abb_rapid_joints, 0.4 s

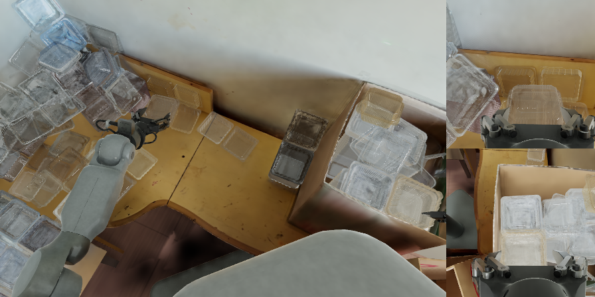R joints -10 -73 -31 122 60 -10 -72, 140 -479 434, 32 14 -94, 67 -74 12, 88. L joints 11 -72 30 -54 -46 22 5, 743 -10 114, 69 -50 -52, -58 -82 2, 87. Camera 99 -9 1080, 40 -15 -90, -35 -94 0
T_ROB_R: MoveAbsJ [-9.8,-73.5,-31.1,121.8,59.8,-9.8,-71.7], vmax, fine, tool0;
T_ROB_R: g_MoveTo 88.3;
T_ROB_L: MoveAbsJ [11.2,-72.1,30.2,-54.4,-45.9,21.7,5.0], vmax, fine, tool0;
T_ROB_L: g_MoveTo 86.6;

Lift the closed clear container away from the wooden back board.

T_ROB_R: MoveAbsJ [-4.0,-77.9,-31.3,126.1,64.3,-10.4,-69.3], vmax, fine, tool0;
T_ROB_R: g_MoveTo 89.4;
T_ROB_L: MoveAbsJ [15.4,-68.4,29.7,-64.6,-46.9,24.0,-0.1], vmax, fine, tool0;
T_ROB_L: g_MoveTo 83.0;
